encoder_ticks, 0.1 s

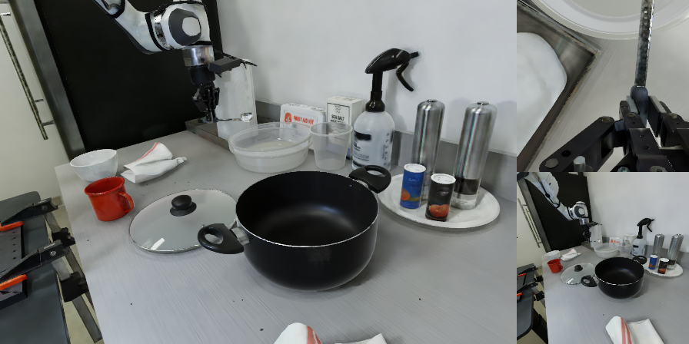R joints 4 47 16 -84 -19 129 -93, 693 197 136, 2 -3 -100, -87 -50 0, 16. Camera 257 -673 390, 51 74 -43, 79 -60 -10
2088,2582,2233,1089,1827,3516,988,16

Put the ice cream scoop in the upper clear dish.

2028,2642,2244,1214,1852,3444,858,0
